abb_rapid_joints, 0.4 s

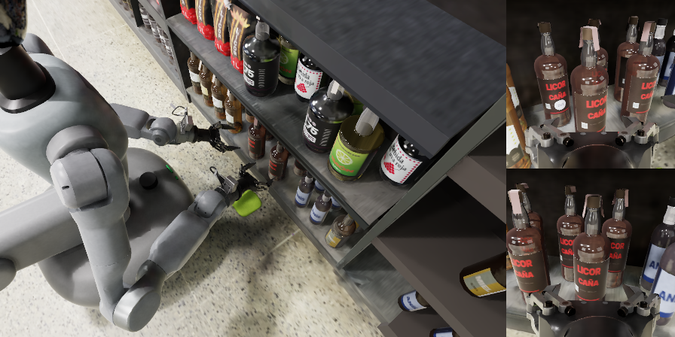R joints -80 60 15 107 26 -13 11, 476 -204 257, 89 17 -42, 19 -98 0, 96. L joints 59 -65 17 -100 -27 16 -24, 479 -15 254, 82 -37 -43, -41 -91 0, 96. Camera 86 -652 1302, 30 40 -87, 80 -60 0
T_ROB_R: MoveAbsJ [-79.6,59.9,14.5,107.0,25.8,-13.4,11.1], vmax, fine, tool0;
T_ROB_R: g_MoveTo 95.7;
T_ROB_L: MoveAbsJ [59.2,-64.6,16.7,-100.4,-27.0,15.6,-24.1], vmax, fine, tool0;
T_ROB_L: g_MoveTo 95.7;

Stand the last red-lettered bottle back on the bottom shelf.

T_ROB_R: g_MoveTo 96.6;
T_ROB_L: MoveAbsJ [59.1,-64.6,16.7,-100.4,-27.0,15.5,-24.1], vmax, fine, tool0;
T_ROB_L: g_MoveTo 96.2;
